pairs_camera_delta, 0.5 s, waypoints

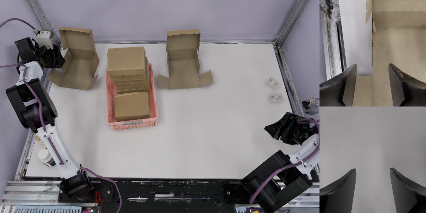R 422 82 901, -25 -40 88, 90 23 36, 50. L -467 -216 1118, 15 -46 87, 99 12 -11, 45. Camera 956, -2 -50 -87

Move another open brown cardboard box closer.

R: position x=+0 y=+0 z=+0 grip=+1 | L: position x=+7 y=-10 z=+55 rotation rx=+0.7 ry=-0.3 rz=+0.0 grip=+1
